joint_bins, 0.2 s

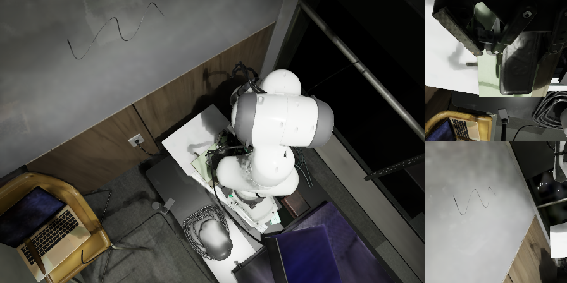R joints -43 -4 0 -172 39 118 0, 170 15 113, -5 81 -59, -97 -17 -15, 49. Camera -71 216 1308, 25 -17 -95, -56 -83 0

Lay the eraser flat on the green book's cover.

128 133 127 129 131 131 125 25
